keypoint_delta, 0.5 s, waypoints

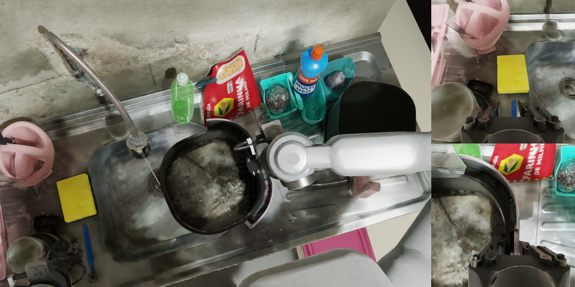R 102 1111 286, -15 97 21, 92 6 39, 24. L -360 1115 92, -16 82 55, 96 0 28, 34. Camera 1238, 0 96 29, 100 0 0

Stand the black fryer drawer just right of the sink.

R619508501542503522501498496 L500500500505500501496500498
